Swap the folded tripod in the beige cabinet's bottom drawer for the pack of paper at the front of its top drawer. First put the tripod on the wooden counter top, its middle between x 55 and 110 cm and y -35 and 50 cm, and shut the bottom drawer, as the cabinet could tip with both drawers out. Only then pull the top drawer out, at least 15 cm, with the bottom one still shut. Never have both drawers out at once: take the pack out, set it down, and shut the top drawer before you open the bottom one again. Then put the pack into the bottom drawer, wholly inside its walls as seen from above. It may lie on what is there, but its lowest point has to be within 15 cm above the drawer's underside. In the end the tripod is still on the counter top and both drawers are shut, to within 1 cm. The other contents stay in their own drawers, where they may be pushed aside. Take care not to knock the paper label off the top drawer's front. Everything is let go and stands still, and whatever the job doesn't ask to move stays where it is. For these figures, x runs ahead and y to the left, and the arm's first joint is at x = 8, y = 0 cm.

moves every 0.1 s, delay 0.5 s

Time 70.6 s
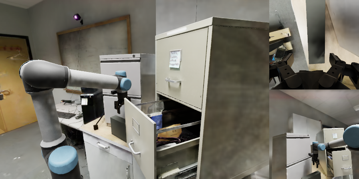C513 R475604494500600505571496570079

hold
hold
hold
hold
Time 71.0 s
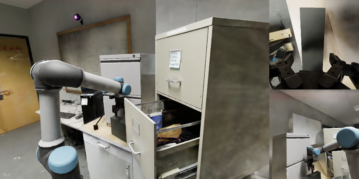C513 R468614504500600500569500572079

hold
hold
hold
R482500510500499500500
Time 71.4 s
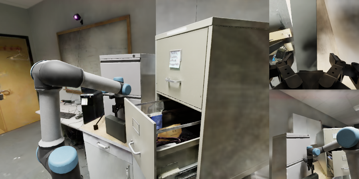C513 R468614504500600500569500572079

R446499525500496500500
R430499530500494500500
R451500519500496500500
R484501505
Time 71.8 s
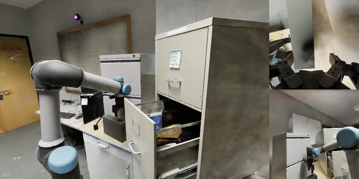C513 R468614505500600500569500572079

hold
hold
hold
R501506498
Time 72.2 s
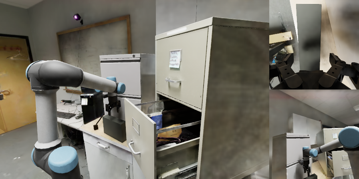C513 R452614512500600500566500575079

R502511498
R503515497
R503516497
R503516496
R503517497
R503516497
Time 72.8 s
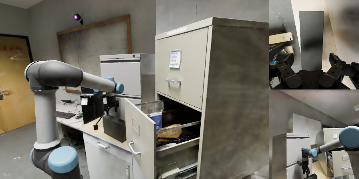C513 R450615513500600500566499575079

R502517497
R502516496
R503517496
R503516496
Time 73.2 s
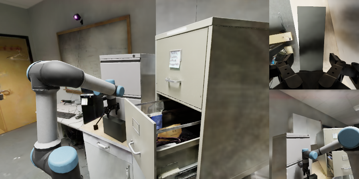C513 R451620512500600500566499575079

R503517497500501500500
R503516497
R503517497
R502512497499500500489
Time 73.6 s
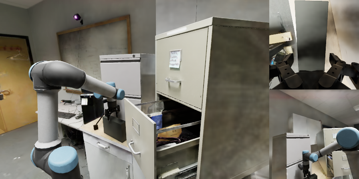C513 R452625511500600500566499575079

R501507498499500500489
R501502498500500500472
R500500499500500501481
R500499499500500501460
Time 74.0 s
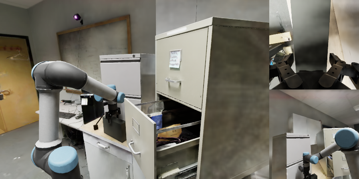C513 R453630511501600501566499575079

R500498499500500500460
R500498499500500500460
R500497499500500500460
R502486497500501500460
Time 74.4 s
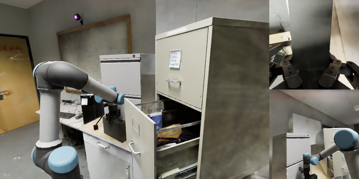C513 R453633510501600500566499575062

R504475495500502500460
R505465493500503500490
R506464493500503500490
R506459491501503499490
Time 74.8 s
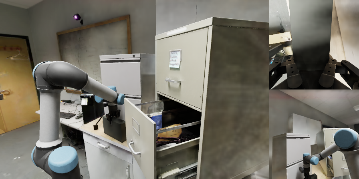C513 R453632510500600500566500575053

R507454490501504499490
R508446487501504499490
R509442486501505500490
R508439484501505500490
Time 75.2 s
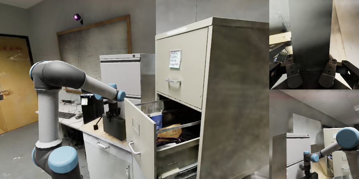C513 R453626508499600499568502573054

R507438484501505499490
R507438483501505499490
R507438482502505499490
R507439480502505499490
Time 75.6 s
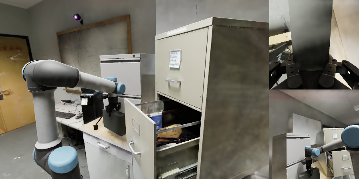C513 R456609502499600498571502570054

R506439480501505499490
R506439479501505499490
R506439479501505499490
R506439477502505499490
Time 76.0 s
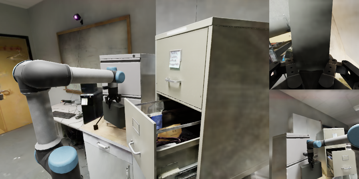C513 R457591497498600498575503566054

R506440477501505499490
R506440476502505498490
R507441476501505498490
R508441474502505498490
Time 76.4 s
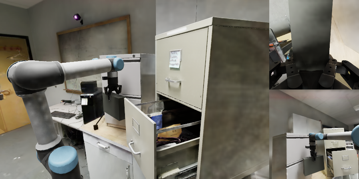C513 R459572490498600498579503561054

R509442473501505498490
R511445471502504498490
R513446470502504498490
R518450467502504498490
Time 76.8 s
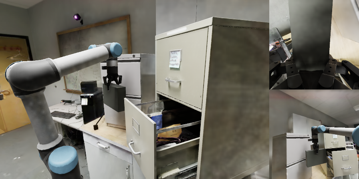C513 R461552482498600498582502557054

R521453466501505497490
R526458464501504497490
R529461463502504497490
R531463462502503497490
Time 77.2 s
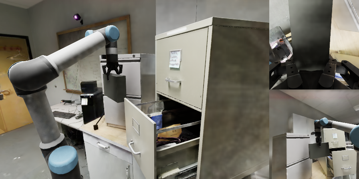C513 R465534472499600499586501552053

R531464462502504496490
R531464463502503496490
R530465462503503496490
R519476475502502497490
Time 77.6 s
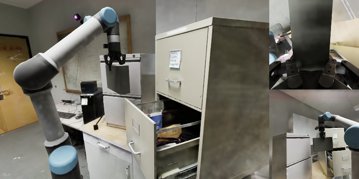C513 R473518460502600501588498547053

R508488488
R499498500
R499498500
R499498500
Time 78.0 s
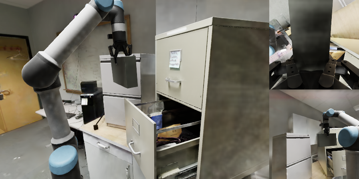C513 R484506447505600503590494543053

R499497500
R499498500
hold
hold
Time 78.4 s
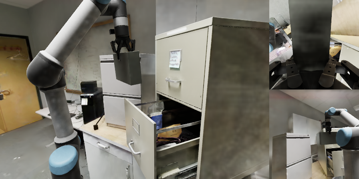C513 R487502442507600504590492542052

hold
hold
R506504496
R522515483499500501490
R541532465
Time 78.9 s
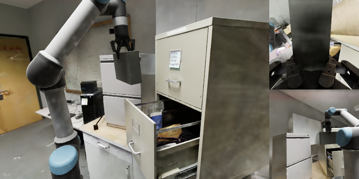C513 R487502442507600504590492542052

R555549444498501502490
R558561429499501503490
R552566420499501503490
R540564421499501503490
R525555432
R513537453
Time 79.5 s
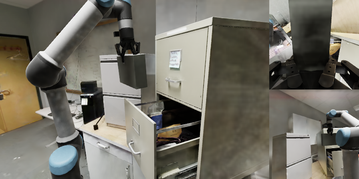C513 R496509435507600503590493542052

R504518478
R501504494
hold
hold
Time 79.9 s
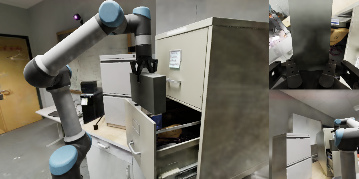C513 R515534405503600501591497541052

hold
hold
R503520503500501504490
R508565510497503510490
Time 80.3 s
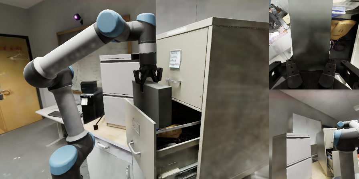C513 R516538400503600501591497541052

R508606519494504515490
R503602519493504513490
R499556511496502507490
R499517503
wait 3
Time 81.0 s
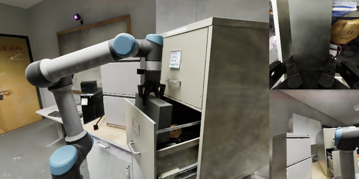C513 R518561404491600497592509537053

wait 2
R499506499
R497512499
R495516498
R494515498
R496512498
R498510498
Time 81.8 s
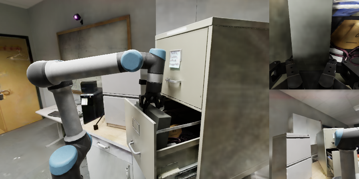C513 R518571405487599495592514536054

R499507498
R499506499
R499503499500500499520
R500501499500500499520
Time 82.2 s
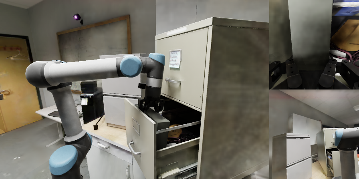C513 R516576405487599495592514536054

R500500499500500500520
R500500499500500500515
R501484500
R504468501
